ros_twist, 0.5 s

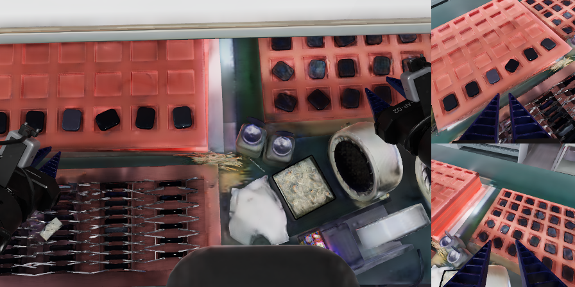R 413 -270 177, 73 37 -58, 45 -89 1, 40. L 317 276 153, 66 -31 -69, -49 -87 -8, 16. Camera 142 9 1062, 20 0 -98, -2 -100 0

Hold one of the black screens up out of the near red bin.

right_twist: {linear: {x: -0.029, y: 0.048, z: -0.011}, angular: {x: -0.02, y: 0.02, z: 0.20}}
right_gripper: {position: 0.038}
left_twist: {linear: {x: -0.023, y: -0.049, z: -0.018}, angular: {x: 0.10, y: 0.09, z: -0.23}}
left_gripper: {position: 0.016}
